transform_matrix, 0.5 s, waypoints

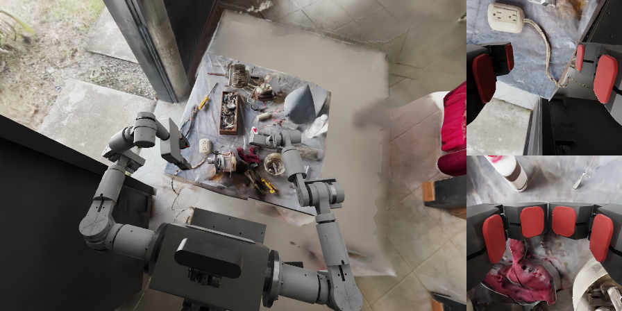R 642 -89 14, 30 10 -95, 3 -99 -10, 1. L 415 289 189, 3 -10 -99, -95 -31 0, 106. Camera 128 -36 1303, 30 7 -95, 23 -97 0
right matrix: 0.954 0.027 0.298 0.642 -0.004 -0.995 0.102 -0.089 0.299 -0.098 -0.949 0.014; gripper: 0.001
left matrix: 0.309 -0.950 0.031 0.415 -0.945 -0.311 -0.105 0.289 0.109 0.003 -0.994 0.189; gripper: 0.106

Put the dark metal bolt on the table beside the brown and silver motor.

right matrix: 0.920 0.233 0.315 0.663 0.198 -0.970 0.140 -0.103 0.338 -0.066 -0.939 0.015; gripper: 0.000
